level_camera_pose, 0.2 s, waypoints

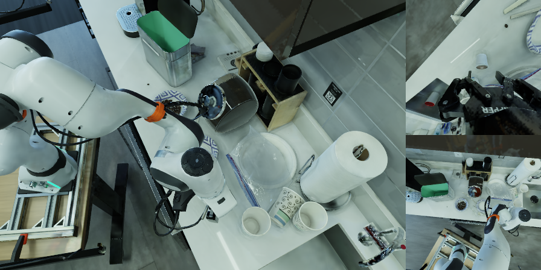R 56 893 210, 19 98 -5, 21 1 98, 69. Camera 988, 0 89 46, 100 0 0
R514723302519598495521501598069

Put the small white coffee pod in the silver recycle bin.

R514727303516599496521500598068
